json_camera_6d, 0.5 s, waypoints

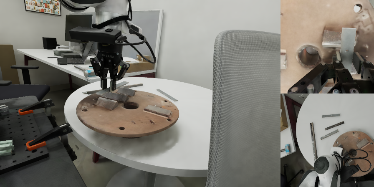R -104 -20 510, -12 94 33, -92 -22 31, 22. Camera 298, 9 -94 -34
{"arm": {"position": [-0.104, -0.020, 0.510], "rotation": [-0.368, 0.268, -0.890, -0.922, -0.224, 0.314], "gripper": 0.022}}

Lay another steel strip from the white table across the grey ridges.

{"arm": {"position": [-0.089, -0.025, 0.520], "rotation": [-0.352, 0.287, -0.891, -0.931, -0.202, 0.303], "gripper": 0.000}}
